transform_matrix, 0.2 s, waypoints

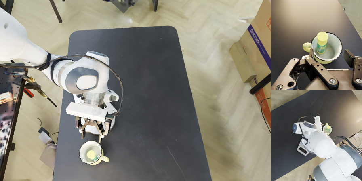R 526 -103 145, -19 -66 -73, -95 30 -3, 65. Camera 691 -291 907, 3 46 -89, 100 -7 0
matrix: -0.236 -0.954 -0.187 0.526 -0.688 0.300 -0.661 -0.103 0.687 -0.028 -0.726 0.145; gripper: 0.065

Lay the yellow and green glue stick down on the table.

matrix: -0.198 -0.959 -0.203 0.527 -0.678 0.284 -0.678 -0.111 0.708 0.003 -0.706 0.150; gripper: 0.066
